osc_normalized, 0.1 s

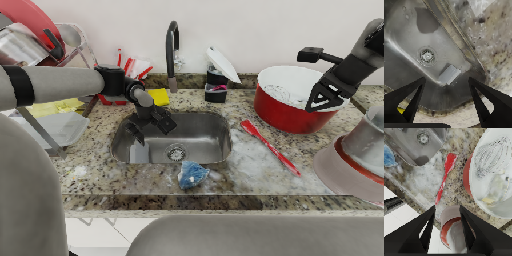R 429 -255 204, 19 18 -96, 72 -69 1, 50. L 458 196 41, -7 -4 -100, -77 64 3, 89. Base. Camera 63 60 476, 71 0 -71, 1 -100 0

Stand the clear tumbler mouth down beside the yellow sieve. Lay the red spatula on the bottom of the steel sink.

[0.021, 0.062, -0.053, 0.006, -0.003, -0.029, -0.11, 0.038, 0.045, -0.102, 0.081, 0.010, -0.122, -1.00, 0.000, 0.000, 0.000]
